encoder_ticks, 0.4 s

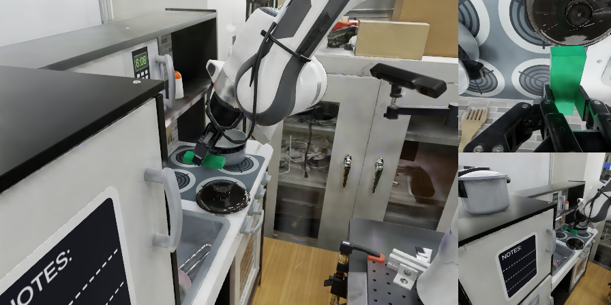R joints -26 2 17 -151 12 181 -23, 533 -101 96, 46 -7 -88, 1 100 -7, 29. Camera 256 541 464, 28 -84 -46, -95 -31 0
1750,2070,2244,325,2182,4109,1786,29

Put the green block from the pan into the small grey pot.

1671,2122,2168,456,2206,4002,1732,0
